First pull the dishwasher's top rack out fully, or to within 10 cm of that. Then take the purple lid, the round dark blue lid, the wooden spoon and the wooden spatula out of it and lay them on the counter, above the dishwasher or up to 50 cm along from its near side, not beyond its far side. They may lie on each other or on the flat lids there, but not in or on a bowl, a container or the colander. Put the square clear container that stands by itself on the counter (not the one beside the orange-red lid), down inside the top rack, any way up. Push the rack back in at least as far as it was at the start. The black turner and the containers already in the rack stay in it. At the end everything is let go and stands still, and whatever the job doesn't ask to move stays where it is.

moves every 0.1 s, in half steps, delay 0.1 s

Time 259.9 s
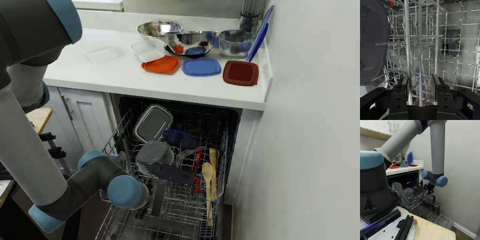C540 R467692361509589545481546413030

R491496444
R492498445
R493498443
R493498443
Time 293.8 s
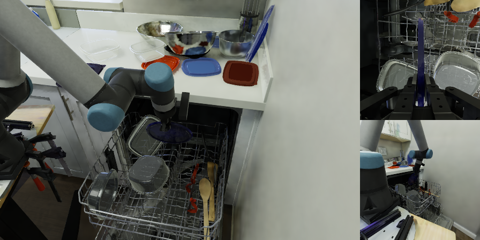C540 R483642414501593537493537408008

R426298525512436495492
R411290527515434495492
R396288528516436493492
R384290530518436492492
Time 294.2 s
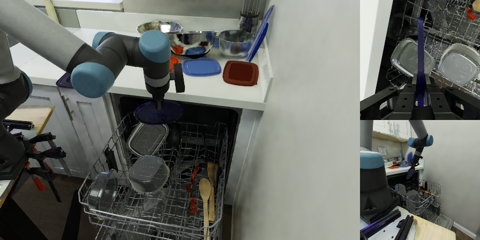C540 R472615417491590542521543412008

R375296532518440492492
R371308532518442492492
R372324530518448492492
R377344529517454491492
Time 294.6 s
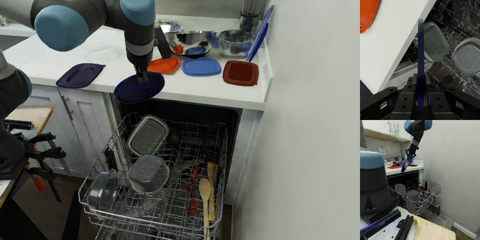C540 R459594421483587545540548422008

R388368526516460493492
R407394521513468494492
R431422516509478496492
R457450510506486497492
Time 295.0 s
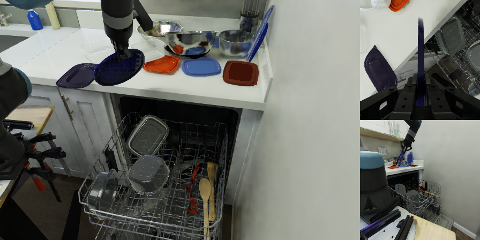C540 R446579424478585548553552433008

R475470507504492498492
R489484503
R497490501
R500494500
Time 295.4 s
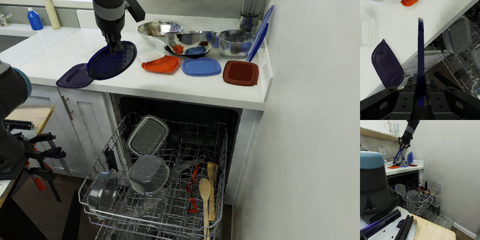C540 R442576424477584549556552435008

R503496499
R503496499
hold
hold
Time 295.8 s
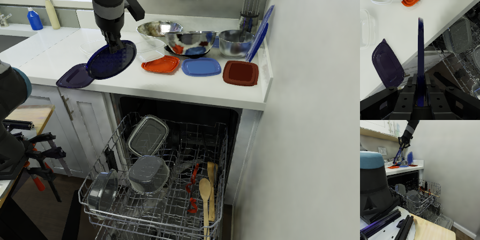C540 R443575424477584549556552436008

R498504515504498505492
R487514555517494514492
R471524610536492530492
R456530666554490547492
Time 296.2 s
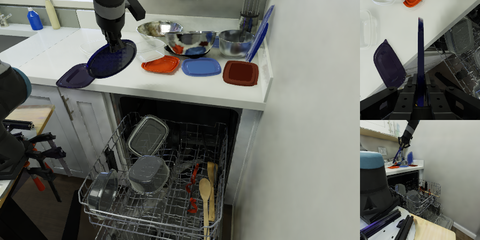C540 R442576428474582552555556439008

R445532708568492562492
R441530729572498571492
R445528724568504574492
R455526700557510569492
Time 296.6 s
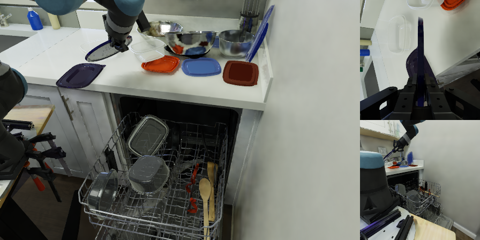C540 R435579456453551572536586463008

R470522653542510556492
R481516602527508538492
R490512559515506522492
R494508531507502511492
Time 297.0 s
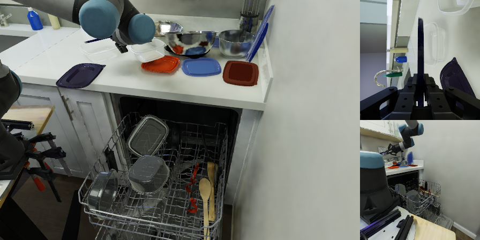C540 R432581470448532579519595474008

R496506516503500506492
R496504507
R498504503
R499504502
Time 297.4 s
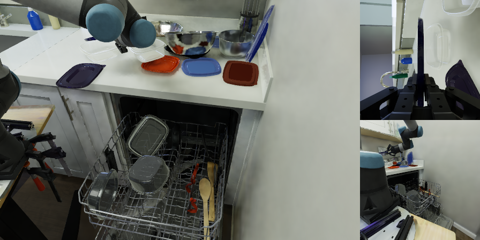C540 R432582472448529580516596475008

R499502502
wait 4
R503520499
R507570500
R510632499
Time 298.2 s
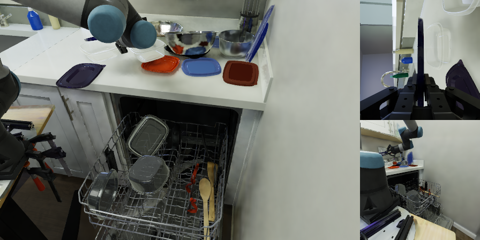C540 R432583472447529580516596476008

R505686499
R497706498
R489682499
R488630498
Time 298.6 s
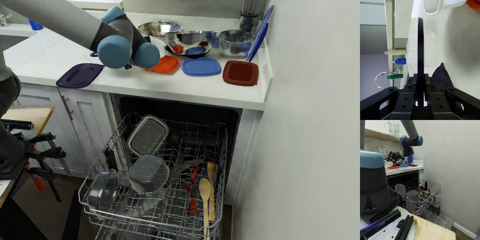C540 R433604472447529580516596476008

R488582498
R492544498
R494522499
R497512498
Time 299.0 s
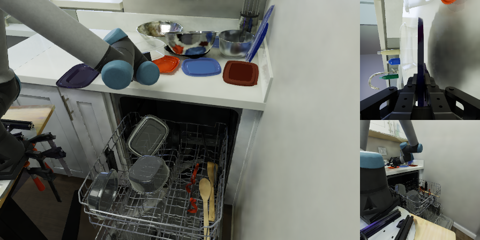C540 R432614472447529580516596476008

R497506498
R497504498
hold
hold
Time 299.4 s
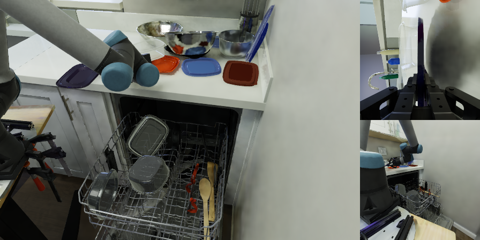C540 R431614472447529580516596476008

hold
R500498500500500500522
R502498501500500500522
R502498501500500500522
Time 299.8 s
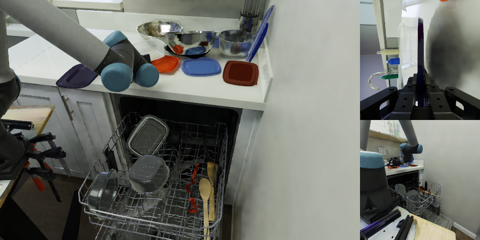C540 R431615472447529580516596475008

R502498501500500500522
R502498501500500500512
hold
hold
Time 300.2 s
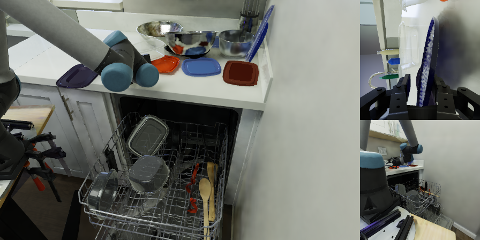C540 R431614472447529580515596475030

hold
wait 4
R502510497494500494500
R503520495489500491500
R503528490482500487500
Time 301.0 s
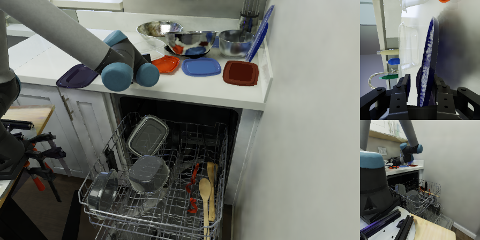C540 R432615472448531580517595474030

R504534489478500485500
R504538489477500484500
R505538487475500483500
R509530480479500488500
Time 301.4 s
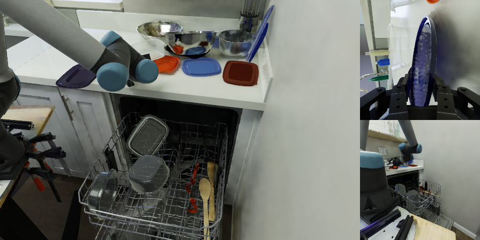C540 R433619471450541576522591466030

R513520473486500492500
R515512469491500495500
R519506467
R520504465
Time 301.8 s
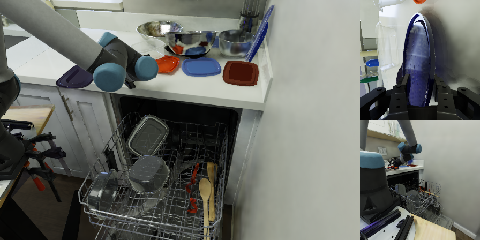C540 R434621468451547574525589461030

R521502468
R520500470
R515490474
R513478477
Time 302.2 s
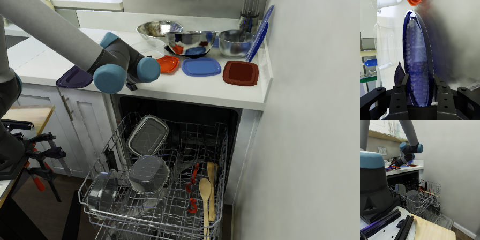C540 R437621464451547574526588460030

R511468481
R510460483
R510456483
R508462486
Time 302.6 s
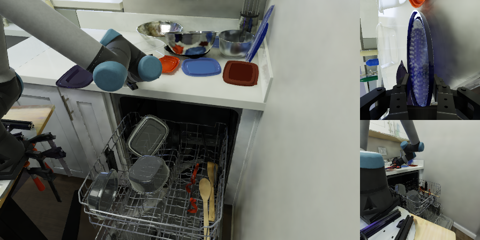C540 R438618462451547574525588460030

R506472490
R504482493
R503490495
R502494497
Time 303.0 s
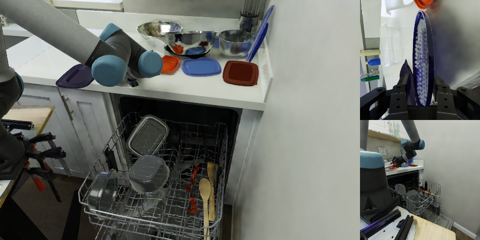C540 R439614461451547574525588460030

R502498497
hold
hold
hold
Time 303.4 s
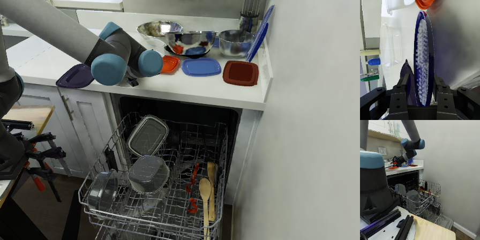C540 R439614461451547574526588460030

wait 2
R496512507488500493515
R492524509477500484515
R491526511475500483515
R489532515468500479515
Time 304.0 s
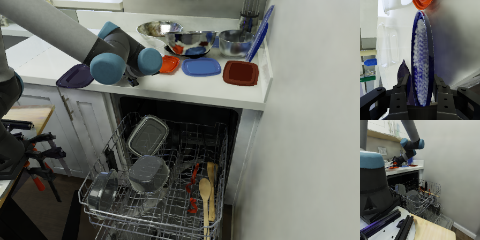C540 R439616461453553571529585456043

R488536516463500476500
R489532515466500478500
R488536514463500476500
R487538515461500475500
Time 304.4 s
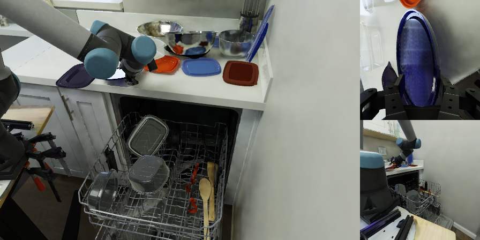C540 R438619463459567562537574444045

R489532512466500478500
R497524501475500483500
R505514487485500489500
R507508483491500495500
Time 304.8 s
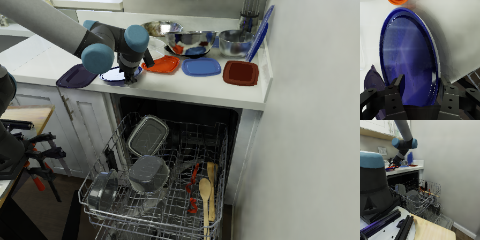C540 R437623464465578553543563435045

R511506476
R513504473
R515502474
R514490476
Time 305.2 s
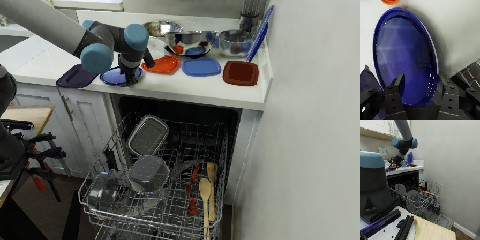C540 R439623461466579551544561434045

R512478479
R511468481
R512460484
R512456484
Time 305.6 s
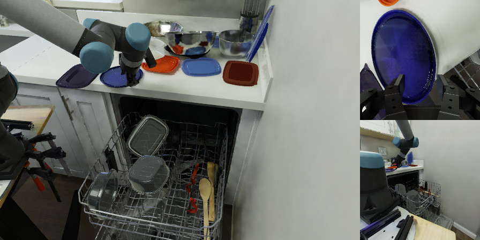C540 R441620458466579551543561434045

R511454485
R507462488
R505472491
R503482495
